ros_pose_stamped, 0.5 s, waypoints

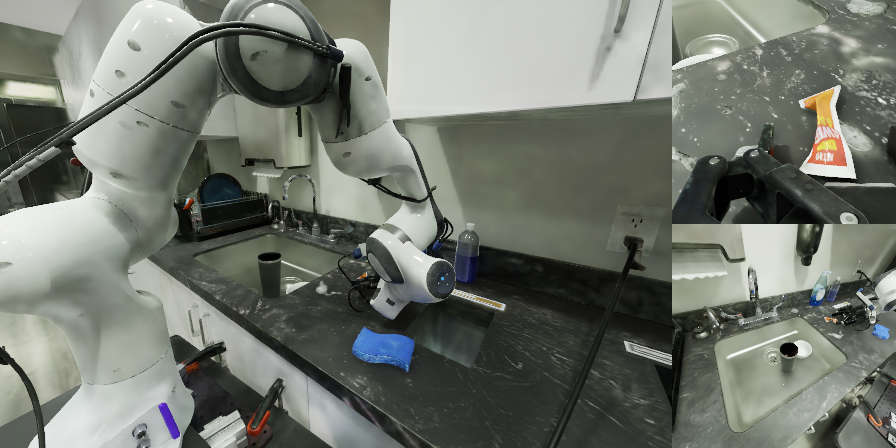R 554 -131 14, 55 70 -46, 79 -61 1, 84. Camera -101 -460 400, 79 54 -27, 56 -83 -1
pose: {position: {x: 0.5538, y: -0.1307, z: 0.0142}, orientation: {x: -0.765, y: -0.379, z: -0.469, w: 0.226}}
gripper: {position: 0.0840}

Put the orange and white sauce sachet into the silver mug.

pose: {position: {x: 0.5509, y: -0.1294, z: 0.0136}, orientation: {x: -0.768, y: -0.375, z: -0.466, w: 0.228}}
gripper: {position: 0.0837}
